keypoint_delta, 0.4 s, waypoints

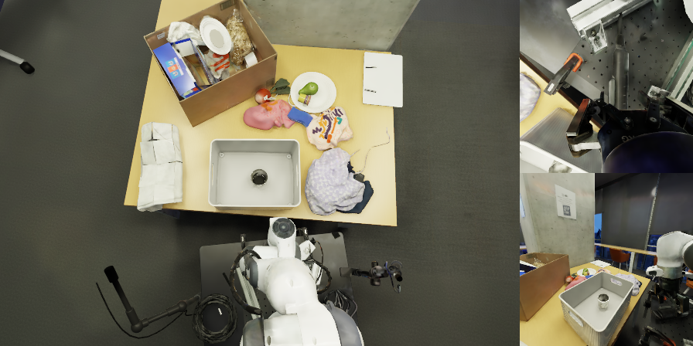R 68 1275 1, 0 97 -23, -68 -17 -72, 79. Camera 1428, 0 97 25, 100 0 0

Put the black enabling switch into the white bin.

R498527491474493475529507531
